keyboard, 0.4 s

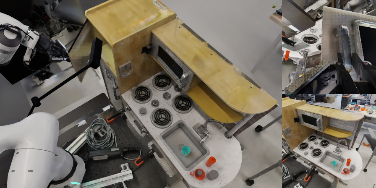R -367 810 682, 69 73 -1, -1 1 100, 23. Camera 1152, 0 86 50, 100 0 0

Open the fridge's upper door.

> a53 r1 w46 e7 x23
